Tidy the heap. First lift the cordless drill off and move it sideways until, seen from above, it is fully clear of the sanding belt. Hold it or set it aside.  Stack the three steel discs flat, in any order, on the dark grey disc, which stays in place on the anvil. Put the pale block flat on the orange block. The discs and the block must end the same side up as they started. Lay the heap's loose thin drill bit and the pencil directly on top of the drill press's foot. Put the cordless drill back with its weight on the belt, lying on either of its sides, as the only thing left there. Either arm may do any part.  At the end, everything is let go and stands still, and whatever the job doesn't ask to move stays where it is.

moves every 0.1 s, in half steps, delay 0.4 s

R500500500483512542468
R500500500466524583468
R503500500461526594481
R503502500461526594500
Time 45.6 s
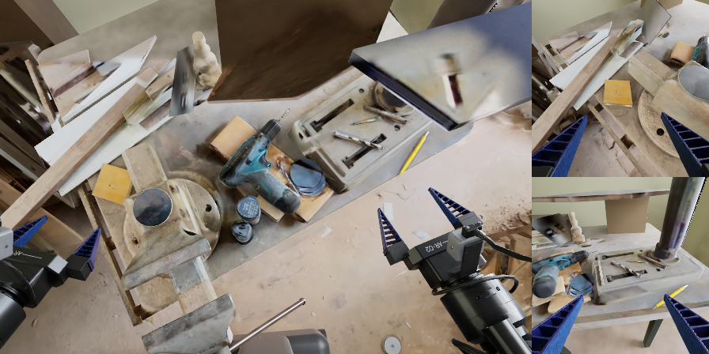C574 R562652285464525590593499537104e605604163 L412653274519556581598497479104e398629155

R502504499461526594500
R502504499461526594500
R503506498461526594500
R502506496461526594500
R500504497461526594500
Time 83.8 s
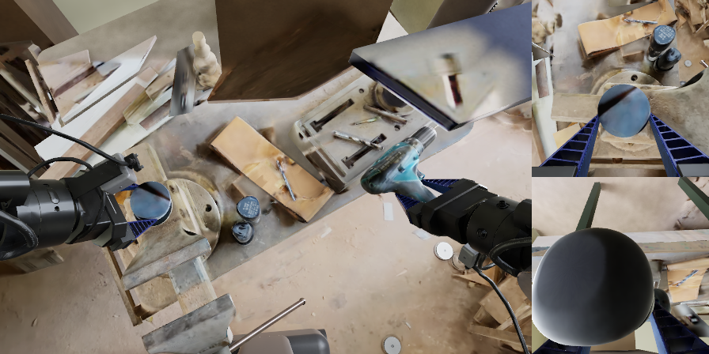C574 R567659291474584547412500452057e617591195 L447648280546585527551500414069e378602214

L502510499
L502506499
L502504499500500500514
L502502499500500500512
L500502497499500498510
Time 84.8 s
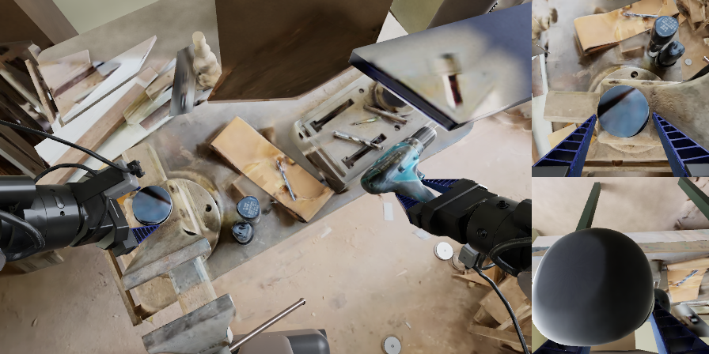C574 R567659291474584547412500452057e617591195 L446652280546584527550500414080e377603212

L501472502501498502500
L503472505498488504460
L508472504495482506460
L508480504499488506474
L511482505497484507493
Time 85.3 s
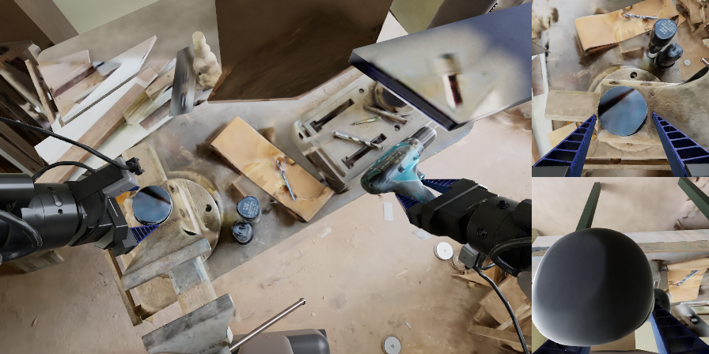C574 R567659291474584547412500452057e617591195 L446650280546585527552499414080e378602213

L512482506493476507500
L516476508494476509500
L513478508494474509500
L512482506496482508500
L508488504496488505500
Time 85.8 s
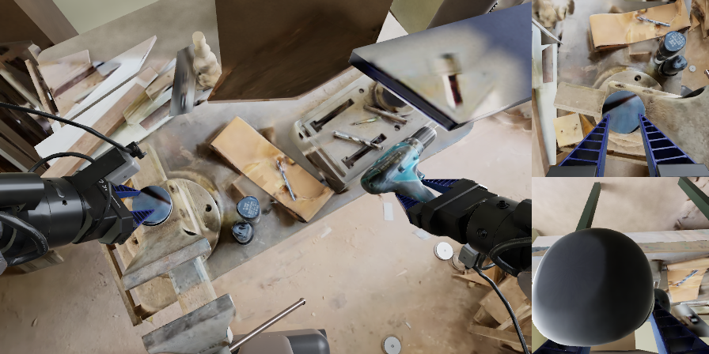C574 R567659291474584547412500452057e617591195 L448644281536588530566499425041e380599219

L502494503498494501500e503480510
Le496484501
hold
hold
hold
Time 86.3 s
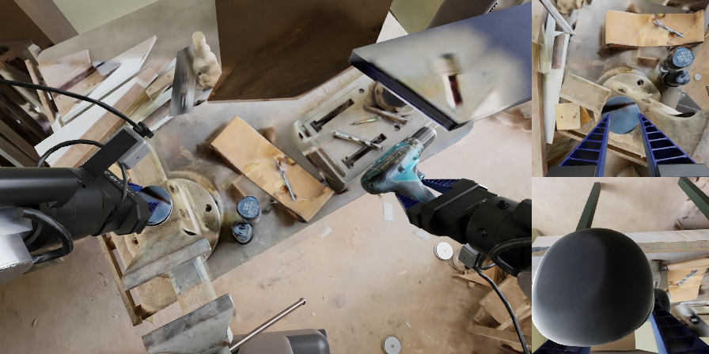C574 R567659291474584547412500452057e617591195 L451640283526591532578500438041e385597228

L509504506499496498500e506502508
L533516518495488493500e523512525
L569534534492482489500e547526545
L597550543488476487500e573534561
L623566545487472489500e596534569
L640578540489470495500e617528571
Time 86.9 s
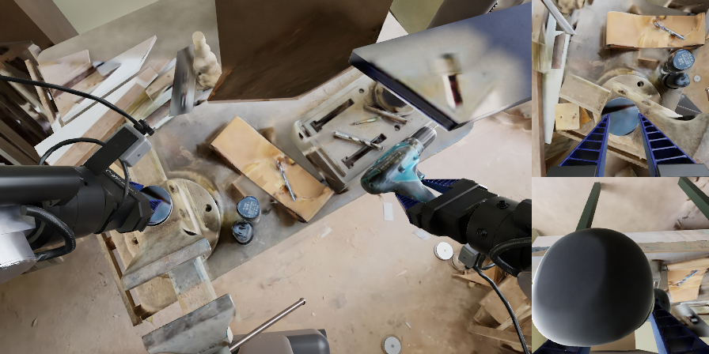C574 R567659291474584547412500452057e617591195 L452641284526591532580498440041e387596230

L647582527491474501500e633520565
L643580518499476508500e642510554
L631572512508480511500e642502536
L613560507515486514500e630496520
L591546506517488513500e613494507
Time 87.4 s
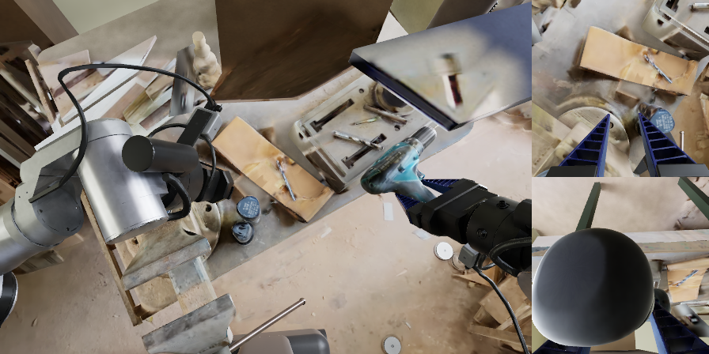C574 R567659291474584547412500452057e617591195 L482657295526592530592486463041e409603245

L566528507517492510500e586492500
L537514503512496506500e550494498
L514504502e519498499
hold
hold
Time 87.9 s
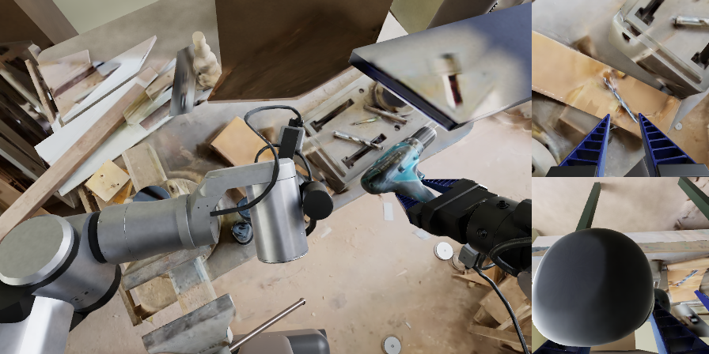C574 R567659291474584547412500452057e617591195 L512672297512590542598497478041e441604253

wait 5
L496506498504494499500
L495514496510488500500
L492526489513482501500
L491528487516476498500
L493520487510486500500
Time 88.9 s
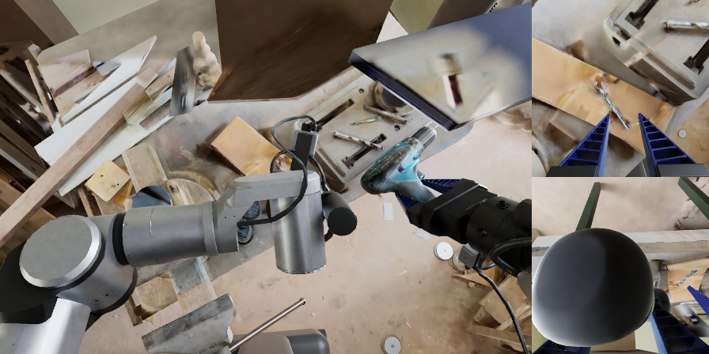C574 R567659291474584547412500452057e617591195 L515673298510588547598500480041e447604252

L495520489508490501500e512504496
L491522494512484499500e517506496
L494516495508490501500
L497516495503494500500
L496520498
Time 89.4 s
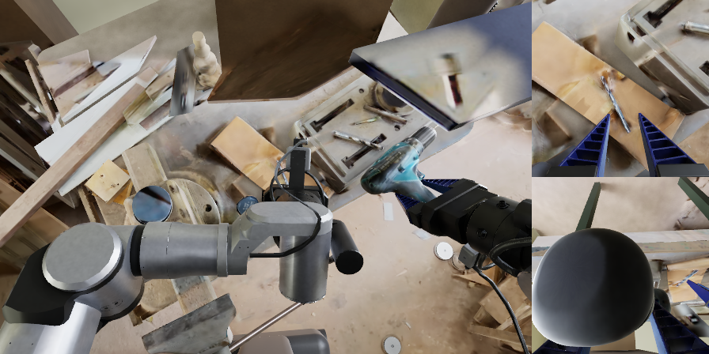C574 R567659291474584547412500452057e617591195 L514678297502582558600500496041e449608250

L496518498
L499514498
L500514497
L498510497
L498506497e504492502
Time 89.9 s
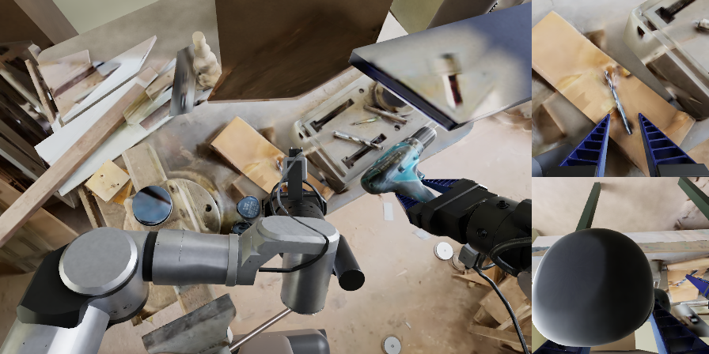C574 R567659291474584547412500452057e617591195 L513682296498579562600500503041e451609249

L499504498500498500460e504492502
L499502498501500502460
L499504498500500500474
L498504497498500501493
L498502497498500501495
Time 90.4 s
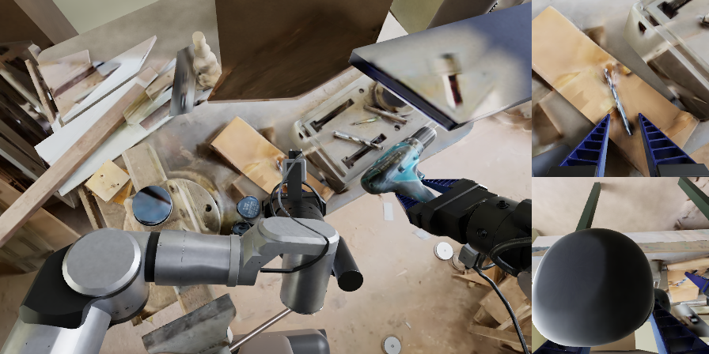C574 R567659291474584547412500452057e617591195 L513683296498578562600500503034e452609249

L499502498500500500495
L499502498500500500495
L497490500
L498478501500502500495
L502470506
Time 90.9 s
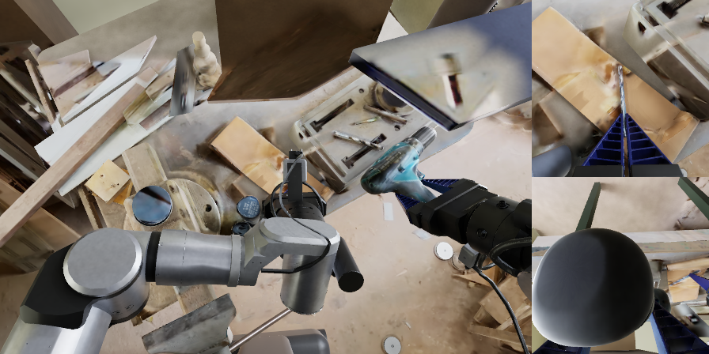C574 R567659291474584547412500452057e617591195 L513683296498578562600500503006e452609249

L504466509502508499495
L504466509502512499495
L506474508502508499495
L506486505
L503492505
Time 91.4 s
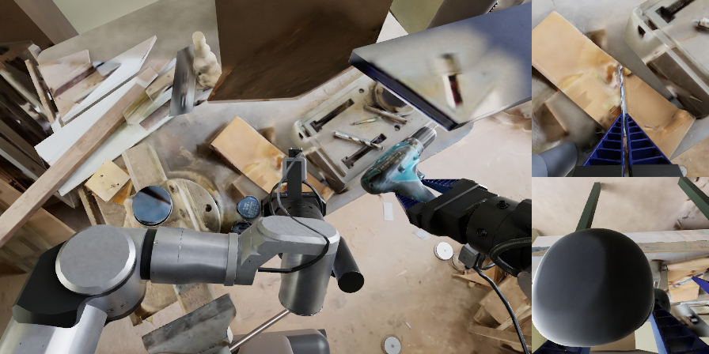C574 R567659291474584547412500452057e617591195 L513680296499579561600500501006e451607250

L503492505
L503494505
L503494505
L502496503
L501496502
hold
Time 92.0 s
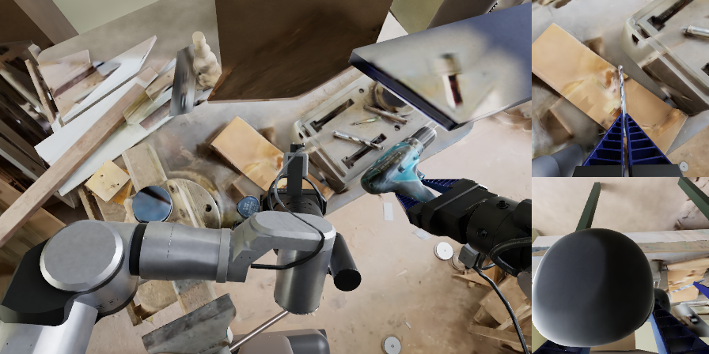C574 R567659291474584547412500452057e617591195 L513677296502579561600500497006e449605252

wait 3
L517472534512508499495e502490503
L550416590532524497495e506470508
L555400598536526496495e505464511
L526446550519512499495e502480506
L504490509
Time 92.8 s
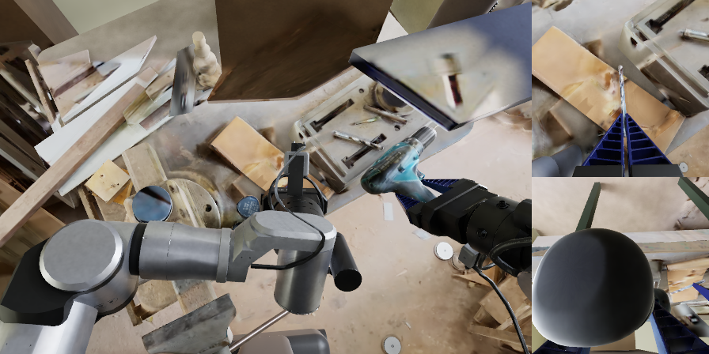C574 R567659291474584547412500452057e617591195 L514675298503578563600500495006e449604252

hold
hold
hold
hold
hold
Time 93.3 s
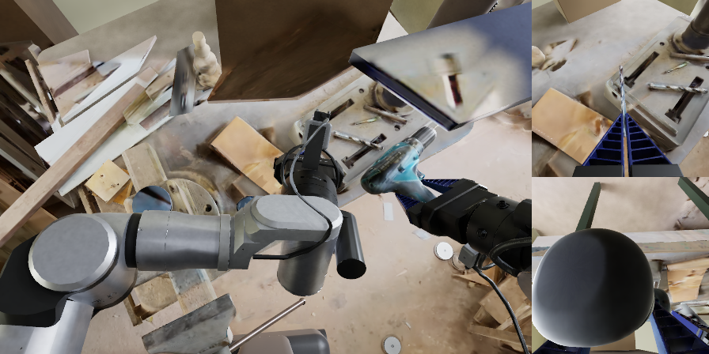C574 R567659291474584547412500452057e617591195 L521661312513565575599501483006e449599253

L506506505497508500508
L511512512497516500500
L510514520496518501500
L511518519495522503500
L510514520498518501500
L510514520497518500500
L511516519496522501500
L507514524497520502500
L509514523497518502500
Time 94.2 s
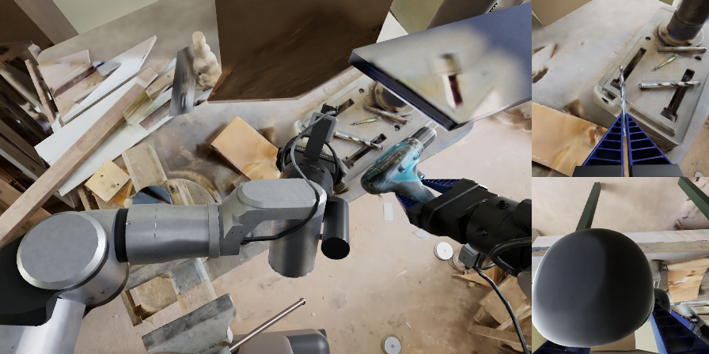C574 R567659291474584547412500452057e617591195 L525664315524568570594501467006e447599254

L511514522497518502500
L512512516497516502500
L509516516498512501500
L508518514499508498500
L503516508
